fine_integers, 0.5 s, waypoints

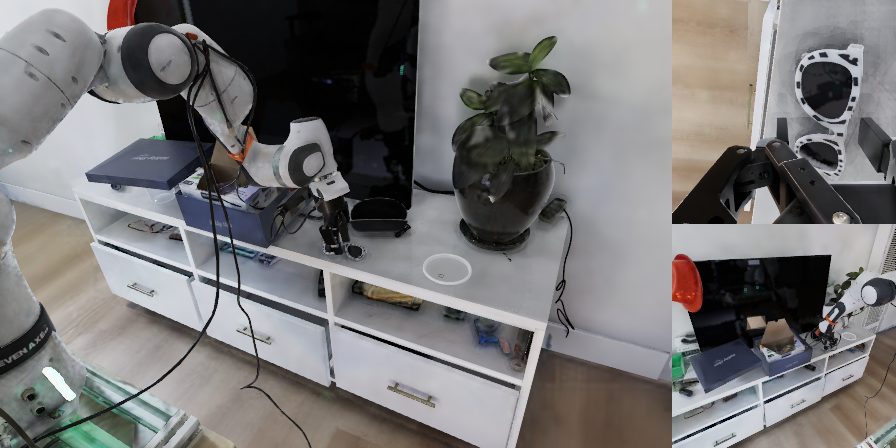R 680 -143 32, 2 -19 -98, 99 16 -1, 55. Camera -140 -647 722, 71 45 -54, 49 -87 -7
67995,-14334,3241,19366,22826,-1955,5478

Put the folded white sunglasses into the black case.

68331,-14392,1975,19350,23002,-1740,1514
